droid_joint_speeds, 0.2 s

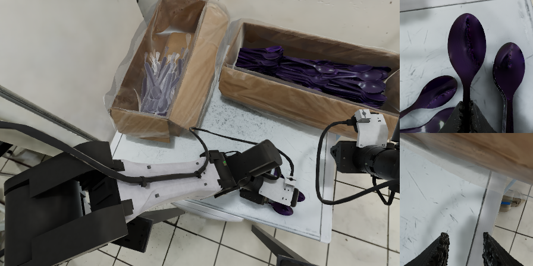R joints -5 84 46 -29 -7 -15, 315 -279 113, 40 8 -91, 19 -98 0, 29. L joints -56 114 58 3 22 36, 197 -139 58, -1 -67 -74, -99 13 -10, 6. Camera 131 -10 613, 31 18 -93, 22 -97 -11

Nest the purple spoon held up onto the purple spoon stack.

[0.00, 0.00, 0.00, 0.00, 0.00, 0.00, 0.69, -0.11, -0.09, -0.13, -0.02, 0.01, 0.02, 1.00]
